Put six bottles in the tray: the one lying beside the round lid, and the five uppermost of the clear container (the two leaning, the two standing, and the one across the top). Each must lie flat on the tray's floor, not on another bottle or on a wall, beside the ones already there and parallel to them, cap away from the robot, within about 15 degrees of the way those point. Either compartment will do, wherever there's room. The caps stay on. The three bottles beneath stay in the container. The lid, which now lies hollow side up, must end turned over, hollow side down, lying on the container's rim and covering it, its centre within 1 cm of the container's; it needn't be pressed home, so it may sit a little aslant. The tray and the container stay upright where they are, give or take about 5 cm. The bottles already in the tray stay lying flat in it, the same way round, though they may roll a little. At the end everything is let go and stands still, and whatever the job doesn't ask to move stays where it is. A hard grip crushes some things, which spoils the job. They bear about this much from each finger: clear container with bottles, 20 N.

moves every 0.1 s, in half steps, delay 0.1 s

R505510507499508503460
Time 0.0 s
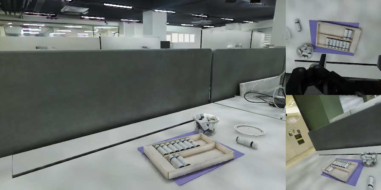C513 R554478365499597523415511449083e639416262

R510520513500516504460
R524550533497540510462
R534574553495560515472
R545596568492578518482
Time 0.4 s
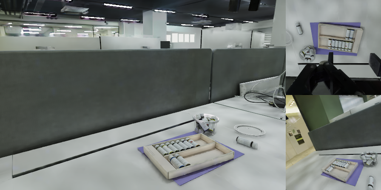C513 R556482366500597523410510457055e638416262

R549610573491588521491
R550614577491594521500
R548616576493596520500
R546616576492596518500
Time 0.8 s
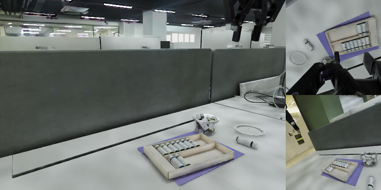C513 R565497377500598519400500498041e631413266

R545614574492598518500
R544614577492598518500
R544616577492598518500
R545616579492598516500
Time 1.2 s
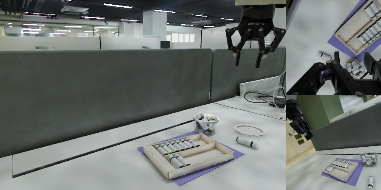C513 R573514388500599515411493545041e623410276

R543618580491598515500
R543618580493600514500
R541618585492598512500
R540616589492598512500
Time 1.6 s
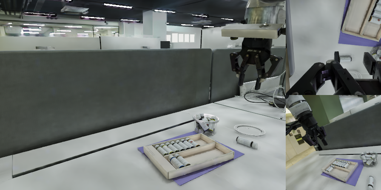C513 R582531397500599512443490582041e617408293

R542616593491598510500
R543618595493598509500
R543618597492598507500
R546620598492598507500
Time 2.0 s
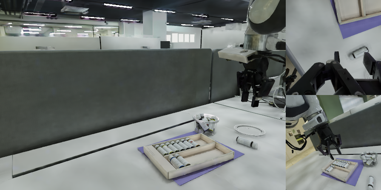C513 R590548408500600508489492599041e616411314

R547622600491598506500
R549622601493598505500
R549624601493598503500
R544620599494594500500
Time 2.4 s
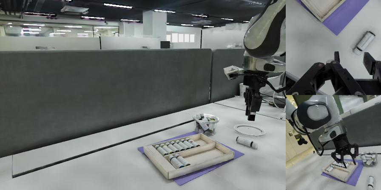C513 R598564419499600503538497593041e618419334

R540614594494590500500
R526590580496572502500
R515568565498556501500
R504540548500534500500
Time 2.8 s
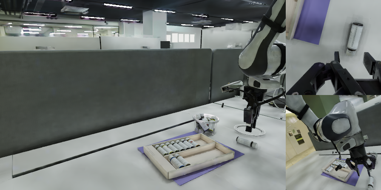C513 R606580428500600499572500570041e617430349

R496516534502520499500
R492502523503512501500
R492496516503508501500
R494496513503506501500
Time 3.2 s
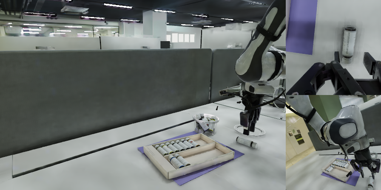C513 R606584432500600499578501563041e616434354

R496496512
R496496510
R497498508
R500500504
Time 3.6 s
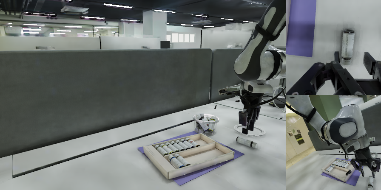C513 R606583433500600500579500561041e616434354

hold
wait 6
R502516499
R503530497
R503544497
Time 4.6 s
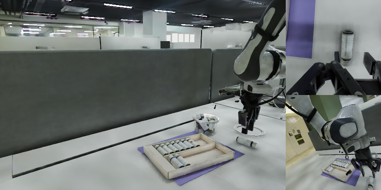C513 R606584433500600500580500561041e616435354

R504550498
R503548501e479532523
R502542504e476530521
R500532504
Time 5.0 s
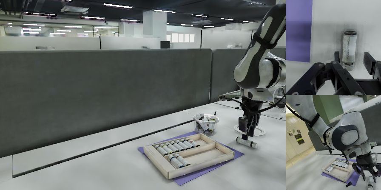C513 R606591433500600500580500559041e615439357

R497526503
R499518503499494498500
R503516503500494500500
R503512503
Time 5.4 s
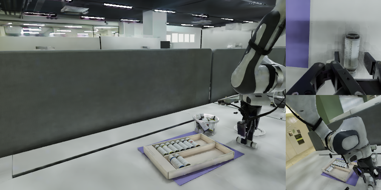C513 R606595433500600500581500559041e612442359

R503508501
R503506501
Re489502500
Re491502499
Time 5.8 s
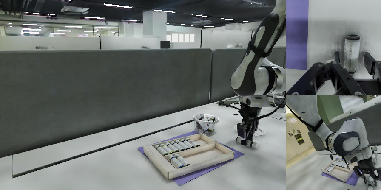C513 R606596433500600500581500559041e612443360

hold
hold
hold
hold
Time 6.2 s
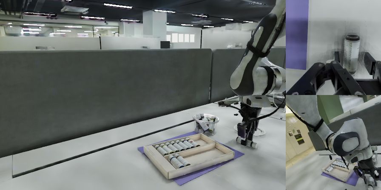C513 R606596433500600500580500560041e611443360

hold
hold
hold
hold
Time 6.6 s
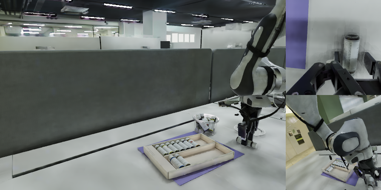C513 R606596433500600500579500561041e611443360

R499500498499500498460
R499500498499500498460
R499500498500500500461
R499500498498502501471
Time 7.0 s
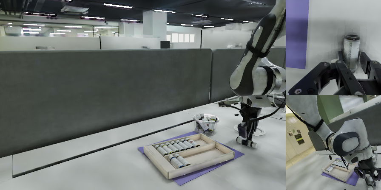C513 R606596433500600500579500561026e611443360

R500498500498502501477
R500498500498502501477
R500498500498502501477
hold
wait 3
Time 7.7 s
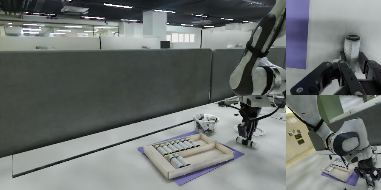C513 R606596433500600500579500561022e611443360

R500492496
R501484493
R491462489500490500490
R481440486503480501490
R455436473504446500490
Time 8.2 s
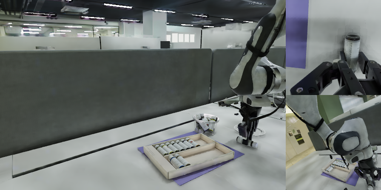C513 R606595434500600500579500562022e611442359

R431438459506414500490
R416450441506392500490
R409462435509380501490
R410470437513376499490
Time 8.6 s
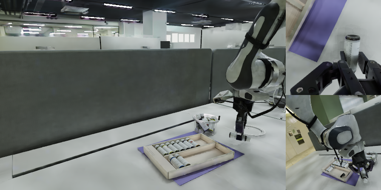C513 R596589431499600501550500586022e610438356

R415472439514374498490e494464464
R416474441514374498490
R414472442516372496490
R410472444517372495490
